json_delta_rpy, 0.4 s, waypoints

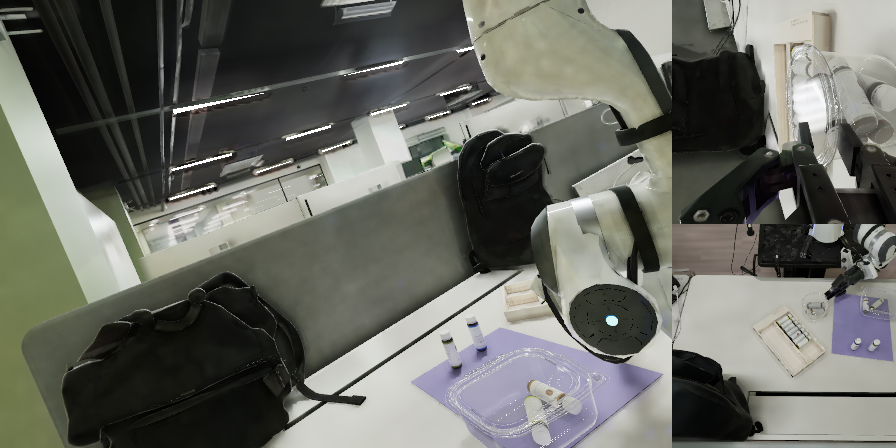R 417 -40 94, 49 -80 -34, -16 30 -94, 22. Camera 41 584 413, 89 -45 -5, -44 -82 -36

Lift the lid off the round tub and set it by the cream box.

{"arm": {"position": {"x": -3.7, "y": -0.4, "z": 11.7}, "rotation": {"roll": -0.5, "pitch": 0.7, "yaw": 0.3}, "grip": 0.26}}
